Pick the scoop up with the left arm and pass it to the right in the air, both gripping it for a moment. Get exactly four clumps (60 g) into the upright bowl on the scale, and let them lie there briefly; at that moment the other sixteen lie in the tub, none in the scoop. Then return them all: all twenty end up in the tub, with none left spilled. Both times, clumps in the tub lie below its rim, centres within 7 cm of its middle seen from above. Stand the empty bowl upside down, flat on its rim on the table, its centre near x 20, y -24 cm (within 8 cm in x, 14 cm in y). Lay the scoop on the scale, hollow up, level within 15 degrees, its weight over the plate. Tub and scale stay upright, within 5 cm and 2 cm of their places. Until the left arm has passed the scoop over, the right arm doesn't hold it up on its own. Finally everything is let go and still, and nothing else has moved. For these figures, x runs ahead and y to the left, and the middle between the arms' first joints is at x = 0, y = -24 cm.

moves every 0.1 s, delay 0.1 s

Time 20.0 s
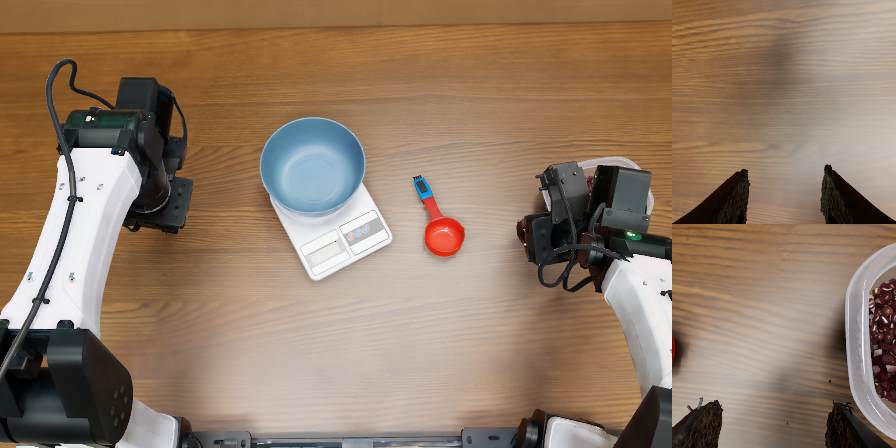C570 R574705322487588545598505520043 L433688319479598502597521489033

R527480518498495493495
R526483516498496492491
R526484512496497492491
R530485514495498492495
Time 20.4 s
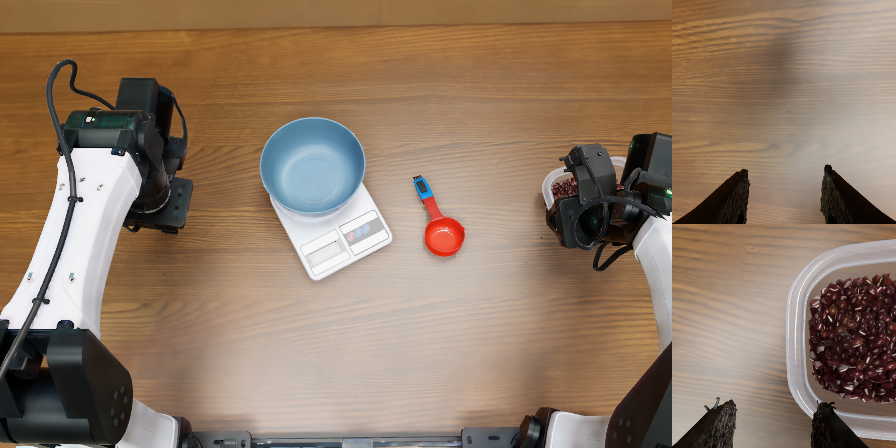C570 R582701325488593535598504521030 L433688319479598502597521489033

R523486513499498492500
R520488511499497493491
R518488509498497494491
R520488511499498494495
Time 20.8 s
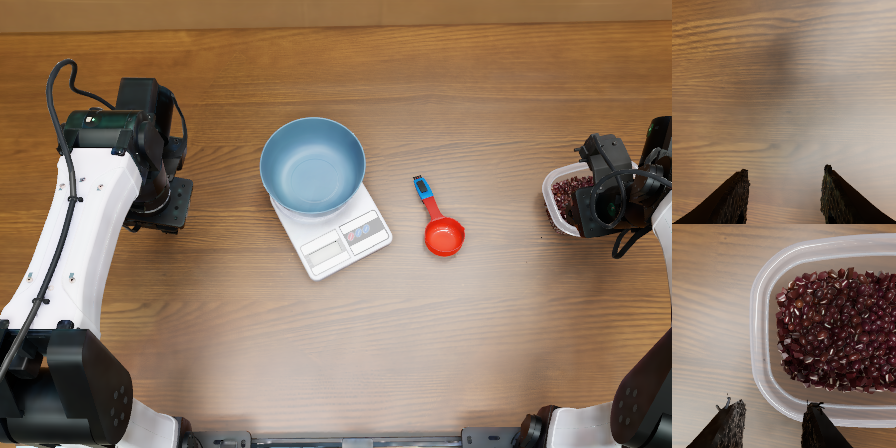C570 R588700326491595529598503521022 L433688319479598502597521489033

R519489510499498494500
R517489509499498494500
R516490509499498494500
R516490509500498494500
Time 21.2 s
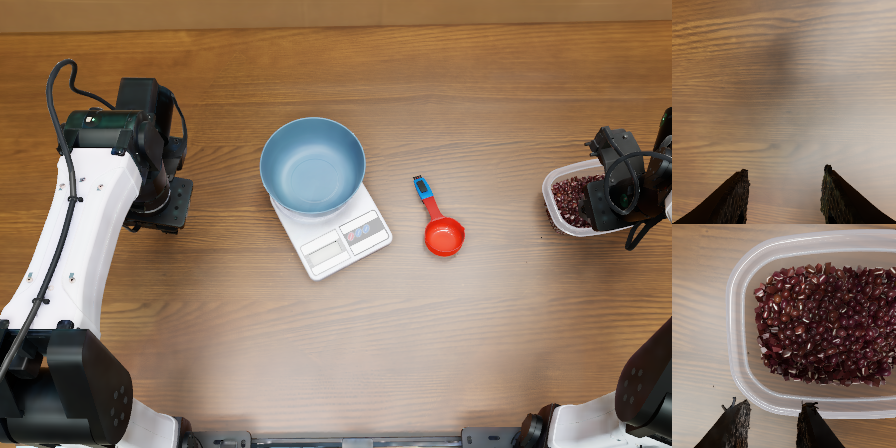C570 R591699326492596525598503521019 L433688319479598502597521489033

R515490509500498494500
R513491508501498495500
R510492508501498495500
R508492507501498496500
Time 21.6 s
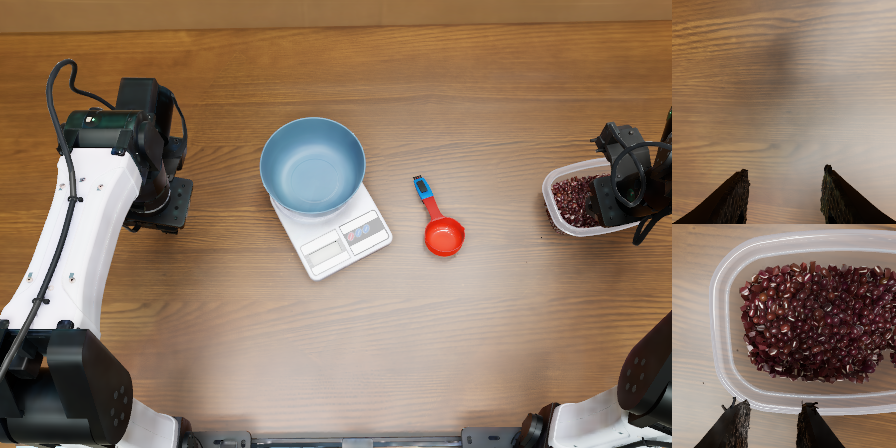C570 R594698327493597523598502521019 L433688319479598502597521489033

R507492507502498496500
R507492507502498496500
R507492507502498496500
R506493506502499496500
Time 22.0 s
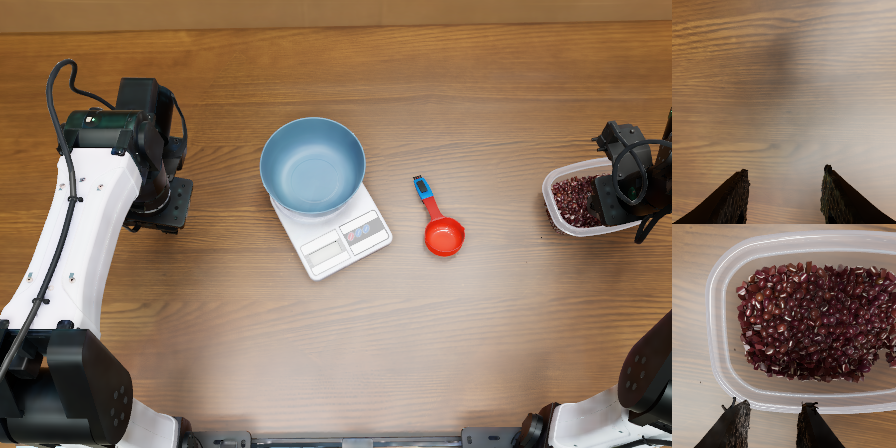C570 R594697328494597523598501521019 L433688319479598502597521489033

R504497503
R502499501
hold
hold
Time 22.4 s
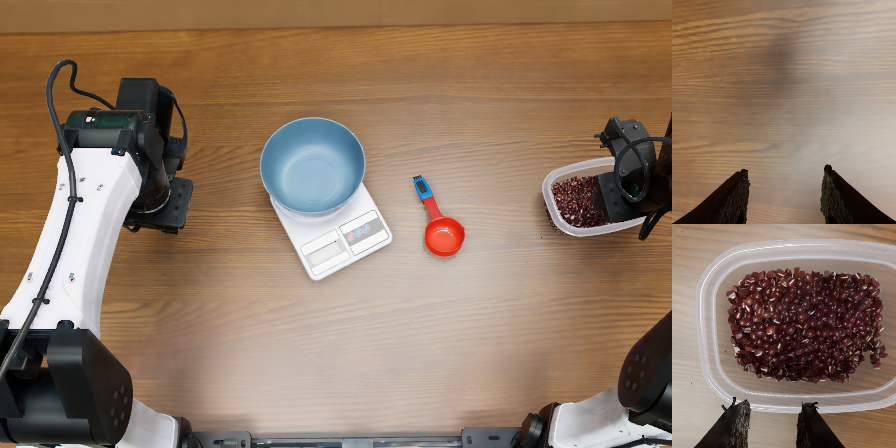C570 R596696328497597523598498522019 L433688319479598502597521489033

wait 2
R505502505
R510503508
R514505509
R510505505
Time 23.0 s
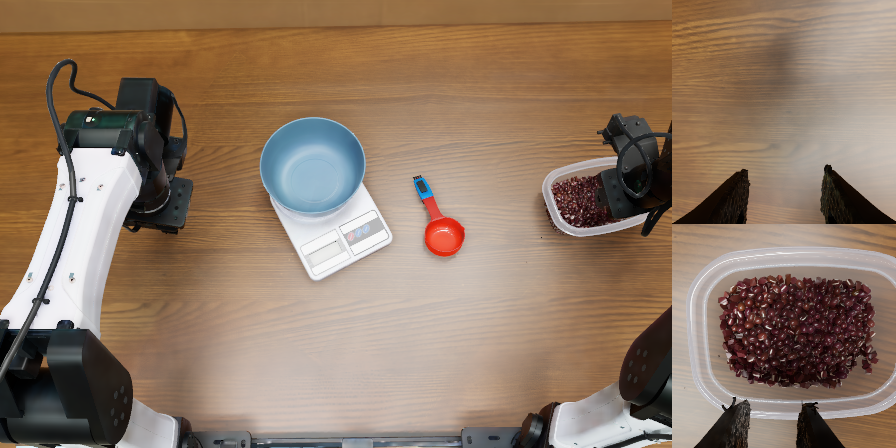C570 R597697330497597524598497522019 L433688319479598502597521489033

R508504504501500501500
R507502504
R508502505
R506503506500501502500
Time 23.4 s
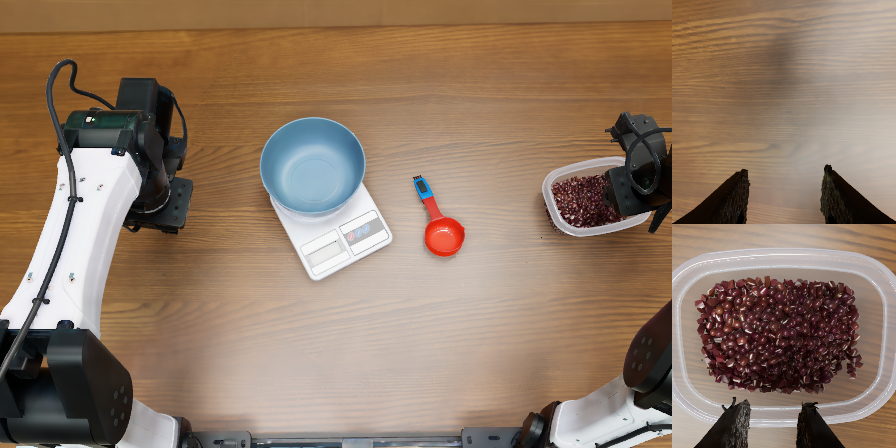C570 R601698331498597524598497521019 L433688319479598502597521489033

R506504506
R505504505
R503503502
hold
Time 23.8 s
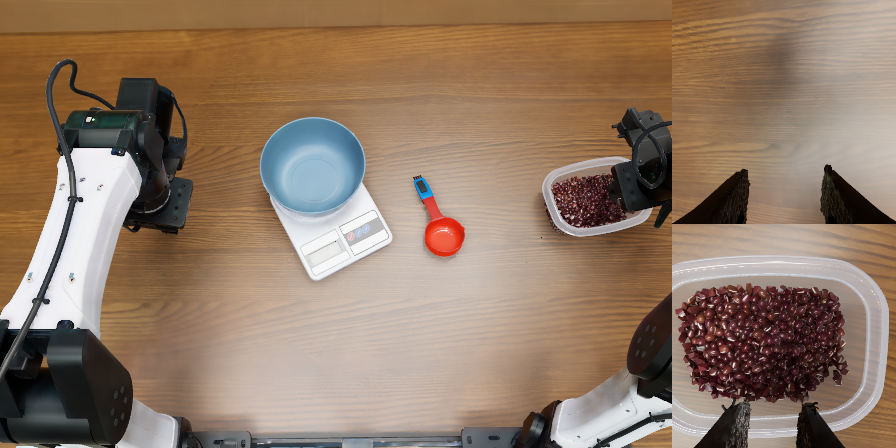C570 R603699333498597524598497521019 L433688319479598502597521489033

hold
hold
R498501500
R498501500
R498501500
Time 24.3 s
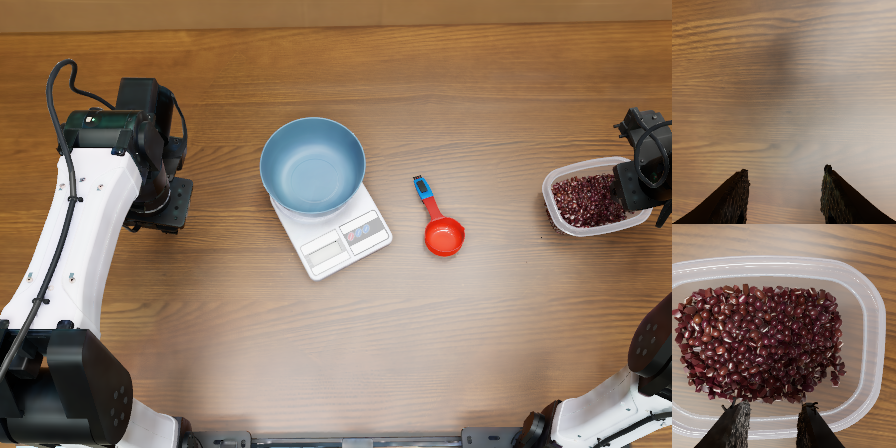C570 R604699333498597524598497521019 L433688319479598502597521489033

hold
hold
hold
hold
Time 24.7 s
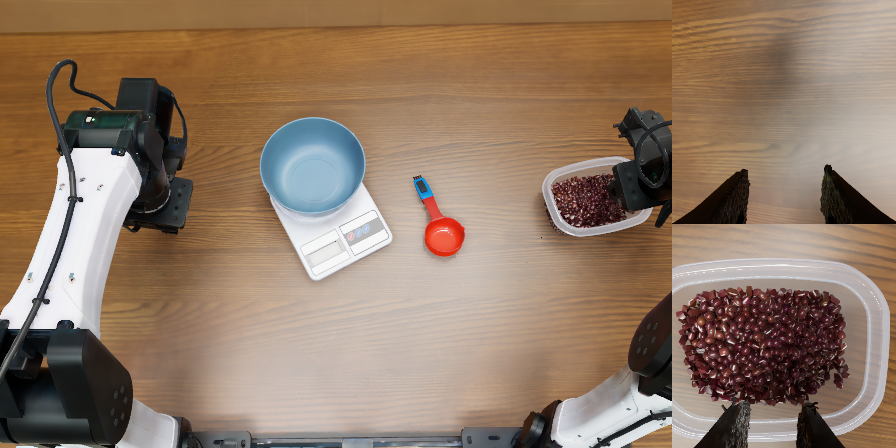C570 R603699334496597524598498521019 L433688319479598502597521489033

hold
R495500498
R491501497500499500500
R488501495
R487502494500499500500
R485501493
R484498494501499500500
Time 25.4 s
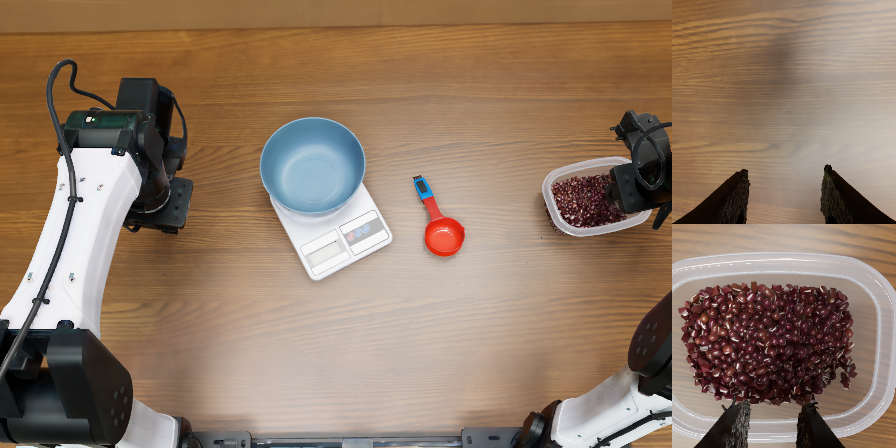C570 R602700333496597523598499521019 L433688319479598502597521489033

R484496494
R486494495503499499500
R489494496
R491494496
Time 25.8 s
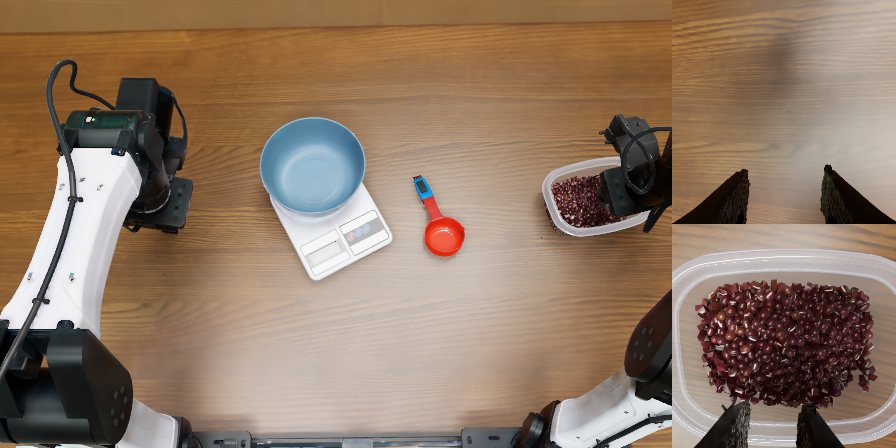C570 R599701332495597522597500523019 L433688319479598502597521489033

R493494497
R493495497
R493494497
R493494497
R495495498
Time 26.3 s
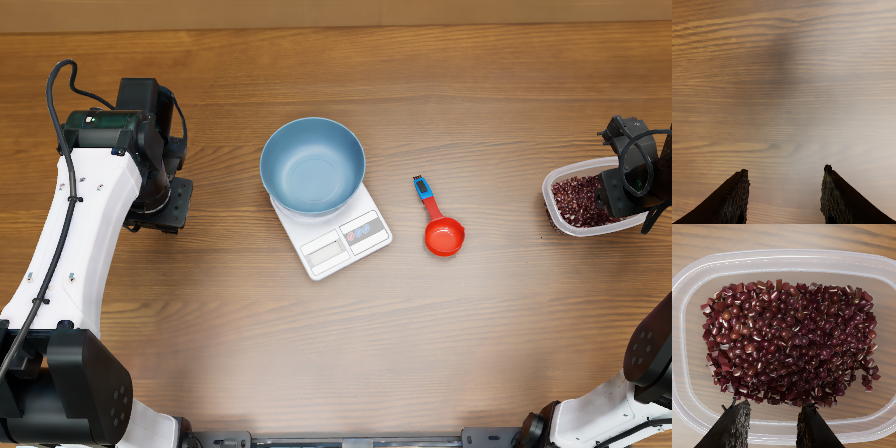C570 R598701332495597523597499523019 L433688319479598502597521489033

R497497498
R499500498
hold
hold
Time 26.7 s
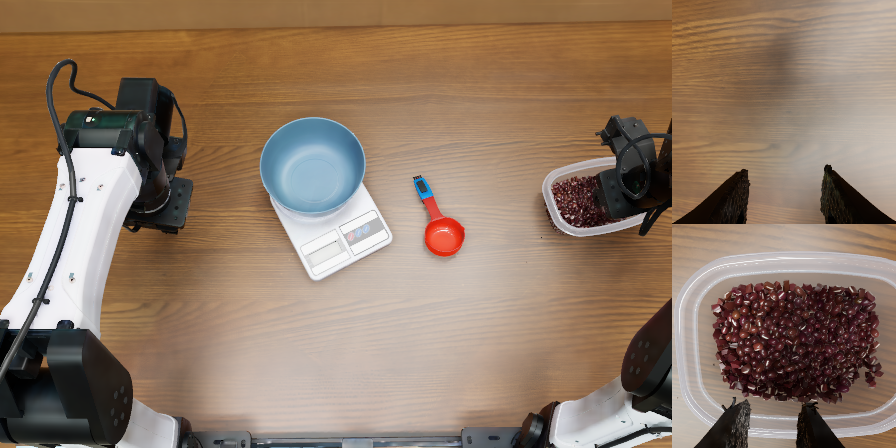C570 R597699331495597524597499523019 L433688319479598502597521489033

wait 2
R507499514505501498500
R514499527509502496500
R515509527507502497500
R513521521501502498500
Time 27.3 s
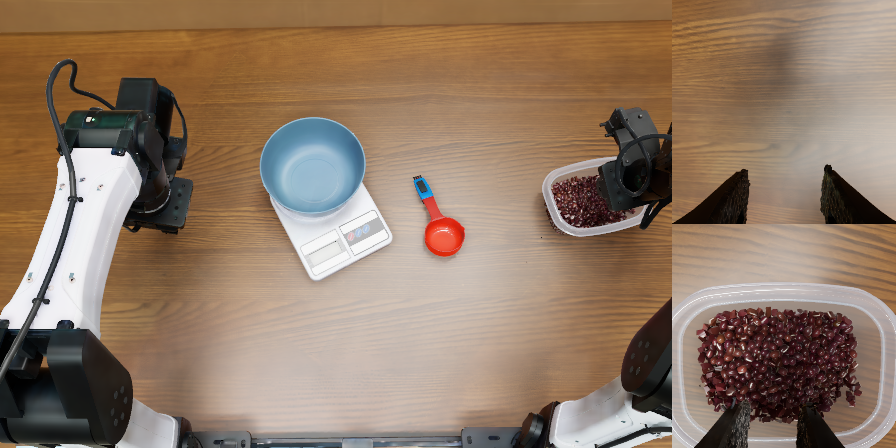C570 R600698337499594533597493522019 L433688319479598502597521489033

R509538510493502501500
R505547502489502503500
R504547499488501504500
R503545497488501503500
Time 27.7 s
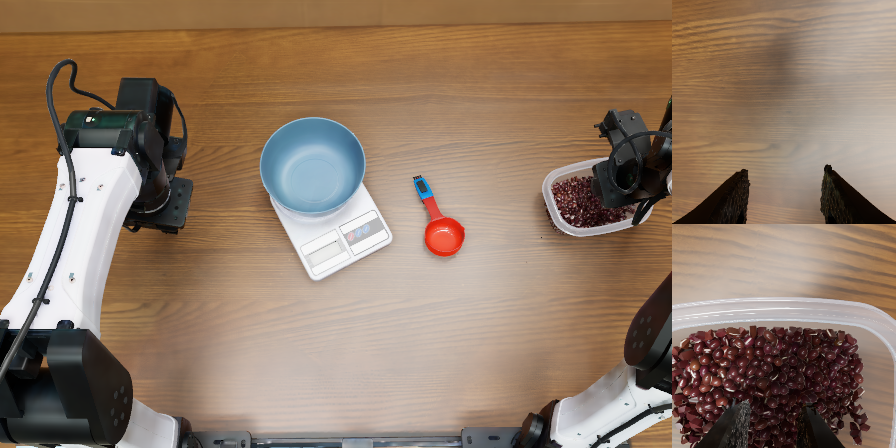C570 R601708339497596529598497521019 L433688319479598502597521489033

R503542496489501503500
R502539496489501503500
R503527498493500501500
R503523497494500501500
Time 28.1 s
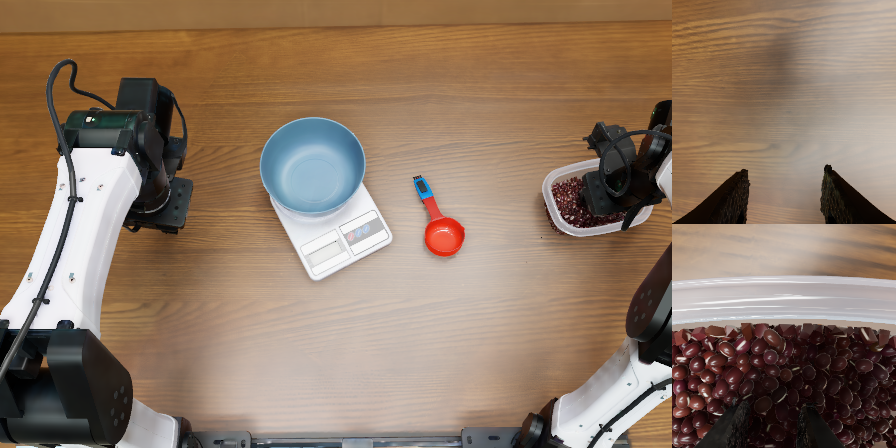C570 R600717338494598521598502521019 L433688319479598502597521489033

R502521496494500501500
R502521495494501501500
R502521495494501501506
R502521495494500501506
R502519495494500501500
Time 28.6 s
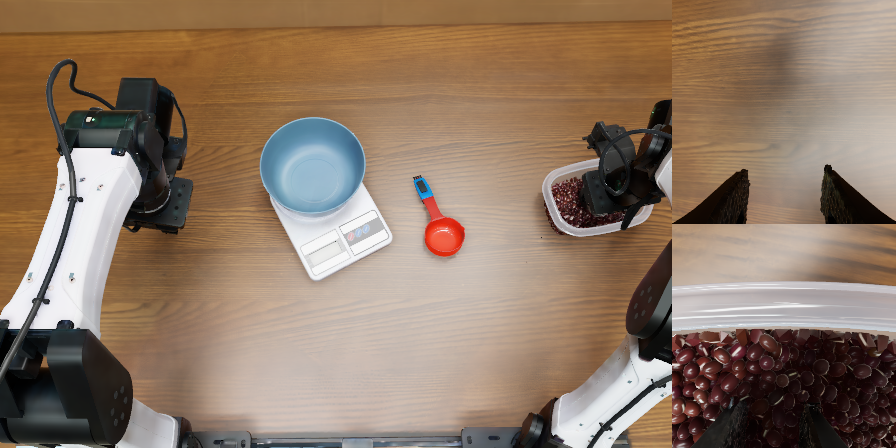C570 R601718339494598521598502521022 L433688319479598502597521489033

R501518493494500501500
R500517492494500501500
R500517492494500501500
R500517492494500501506
R500517492494500501506
